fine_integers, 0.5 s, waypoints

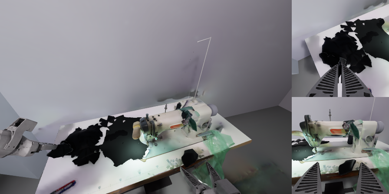R 328 -199 103, 92 17 -35, 19 -98 0, 118. L 404 485 143, 52 -14 -84, -24 -97 1, 8. Base. Camera 50 23 667, 84 1 -54, 1 -100 0
32836,-19890,10273,-24851,-2351,-17307,11770,40373,48497,14292,29222,-3558,8566,800,0,0,0

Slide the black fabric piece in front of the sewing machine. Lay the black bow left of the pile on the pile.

32836,-19891,10273,-24801,-2358,-17448,11995,47371,44675,11397,27377,-8368,7533,0,-26,9,8
